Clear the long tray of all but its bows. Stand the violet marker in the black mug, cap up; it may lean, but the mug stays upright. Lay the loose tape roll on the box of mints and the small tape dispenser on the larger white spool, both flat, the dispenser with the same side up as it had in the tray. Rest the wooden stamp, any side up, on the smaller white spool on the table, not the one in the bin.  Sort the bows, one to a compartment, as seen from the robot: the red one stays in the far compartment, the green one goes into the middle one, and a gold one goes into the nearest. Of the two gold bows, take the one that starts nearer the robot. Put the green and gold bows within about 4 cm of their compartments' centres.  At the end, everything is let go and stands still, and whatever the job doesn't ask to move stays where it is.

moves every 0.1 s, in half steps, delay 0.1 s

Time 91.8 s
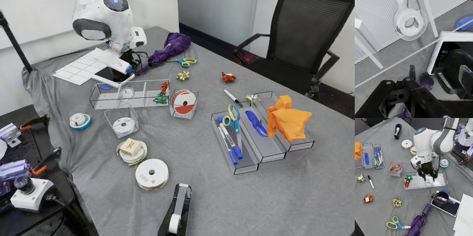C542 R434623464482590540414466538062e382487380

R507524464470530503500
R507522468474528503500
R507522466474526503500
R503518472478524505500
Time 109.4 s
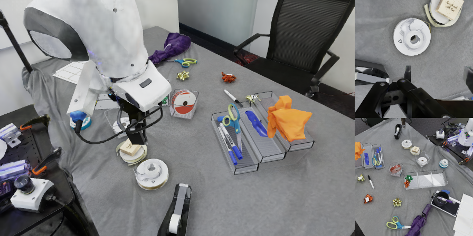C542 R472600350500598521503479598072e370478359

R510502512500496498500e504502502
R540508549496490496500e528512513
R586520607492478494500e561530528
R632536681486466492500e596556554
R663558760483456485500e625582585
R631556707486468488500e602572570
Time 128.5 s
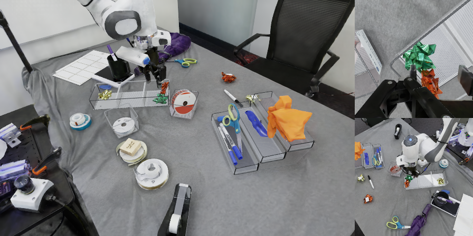C542 R466630446502600501423501564060e384495396

R512504492496498506500
R508502492496500506500
R504502494
R502502496
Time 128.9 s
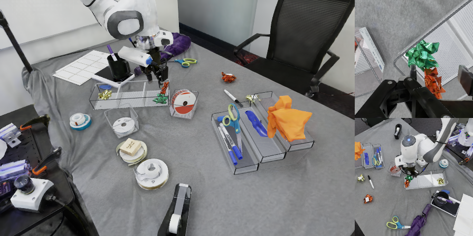C542 R468630446501600501423501564060e385496396

R502502496
R502502496
R504502496
hold
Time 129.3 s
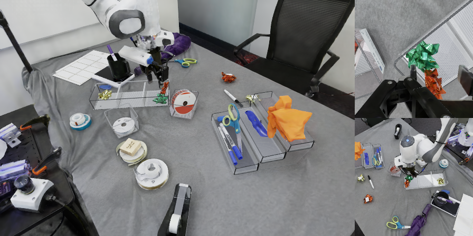C542 R468630446500600500423500564060e385496396

hold
hold
hold
hold
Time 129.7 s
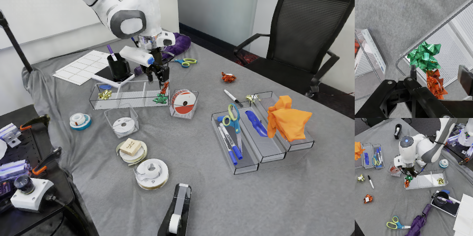C542 R468631446499600499423500564060e386497397

R504512502498500496500
R510524504496500494500
R512538504494500492500
R516548507494500490500
R518552507494500488500
R518552505495502486500
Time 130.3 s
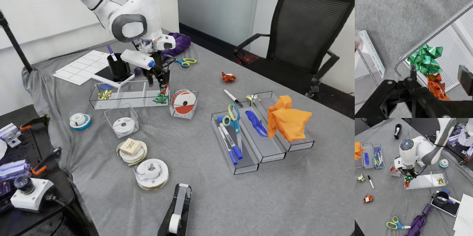C542 R468635445499600497422501563060e387499398

R518550503496502488500
R516544503496502490500
R514532505498502490500
R516526505498502492500
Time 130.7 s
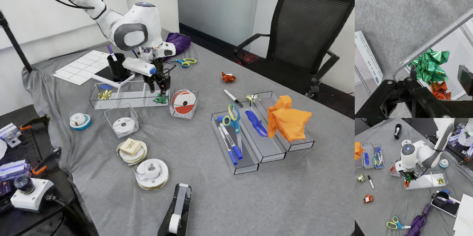C542 R469642445501600496422504562060e389503401

R514522505498504492500
R514518505498504492500
R512518504500502492500
R512520506500502492500
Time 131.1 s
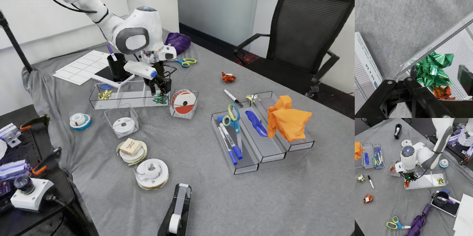C542 R469645445501600495422504563060e390505402

R508518504500502492500
R506516504500502492500
R504512502500502492500
R502508502500502492500
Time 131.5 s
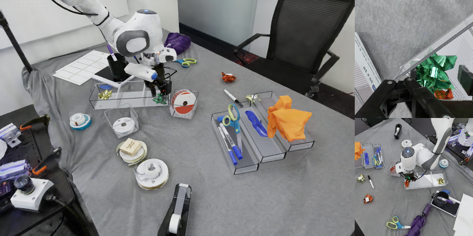C542 R469647445501600495422504563060e391506402

R502506502500502492460
R502506502500502492460
R502506502500502492460
R500506502498502492460
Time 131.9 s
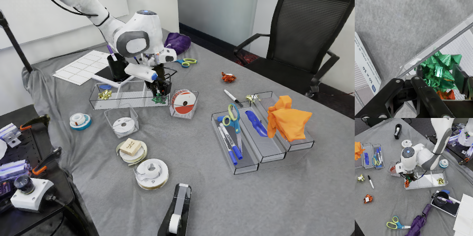C542 R470648445502600496422504563042e391507402

R500506502498502492462
R500504500500502494462
R498502500500502496462
hold
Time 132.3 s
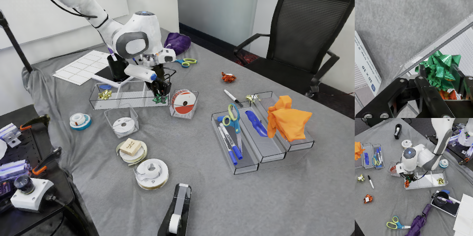C542 R470648445505600495423507563038e391507403

R496500498
R496500498
R496500498
R496500498
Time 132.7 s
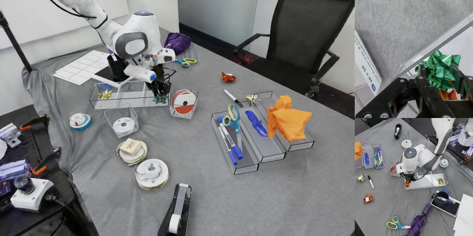C542 R470648445506600495423507563038e391507403

R496500498
R496500498
R496500498
R496500498
R496500498
R496500498
R496500498
R494498498500506502490
R492498500500512502490
R490498502500518502490
R488496502500520502490
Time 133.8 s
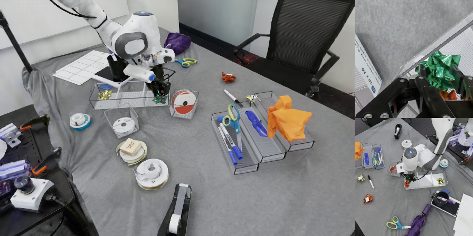C542 R470648445506600495425507565037e390507403

R486496503500522502490
R484496505500522502490
R482496507500520502490
R480496507502518502490
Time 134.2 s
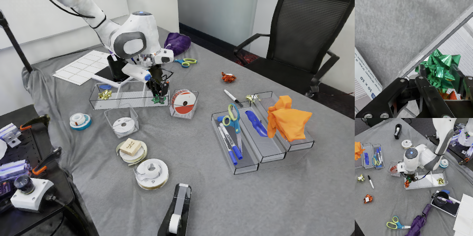C542 R469648445506600494431508572037e389506404

R478496509502516502490
R476494509502514502490
R476494509502510502490
R476494509502506502490
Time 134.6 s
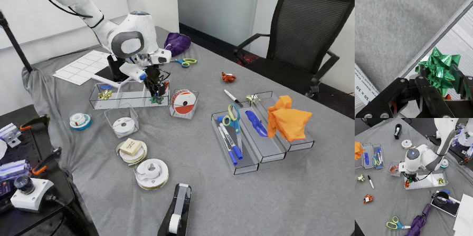C542 R466648445505600493436508577037e388505405

R480490509
R484486509
R490472508
R494458508
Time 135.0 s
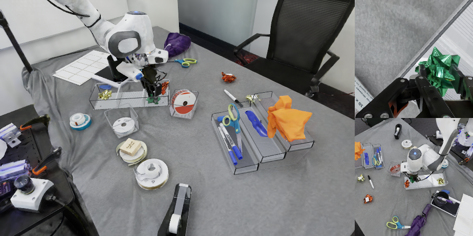C542 R462648445504600493437508577037e387504405

R498428506
R500400506
R480384509504502502490
R458380512506500504490
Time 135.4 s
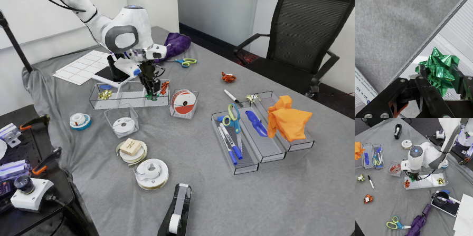C542 R462642446505600493437508577037e384500403

R429410517506498506490
R415442521508498506490
R415468521508498508490
R425482521508500506490
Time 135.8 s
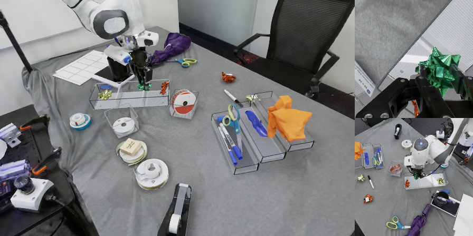C542 R453631447503600495436506577037e377491399

R445486520508500504490
R461486521508500502490
R473484521508500500490
R483482521508502498490
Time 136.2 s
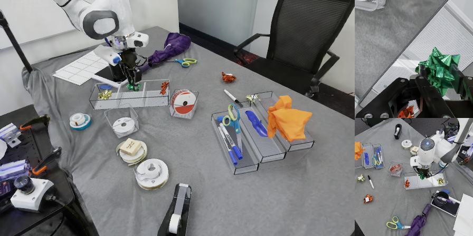C542 R444632448500600496435503576036e373488398

R487482522508502498490
R489482522508502498490
R489482524508500500490
R489482524508500500490
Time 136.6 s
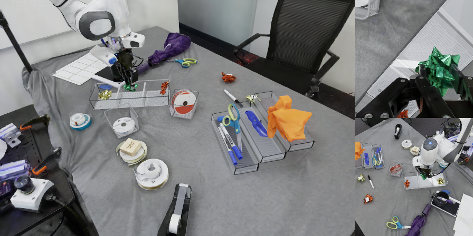C542 R440632448499600496435502576036e372487398

R493482522508500498490
R499480520506502498490
R503480518506502498490
R507480520506502498490
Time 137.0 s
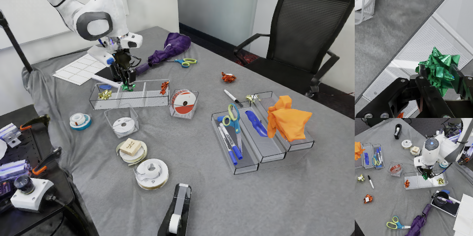C542 R438632449499600497434502576036e372487398

R509480518506502498490
R509482518506502498490
R507484516
R505488514
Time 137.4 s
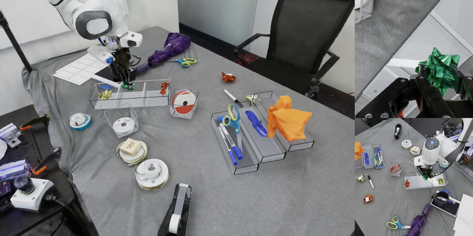C542 R438631450499600498435501576036e371486397

R506494508
R504500504
R504504502
R504504500
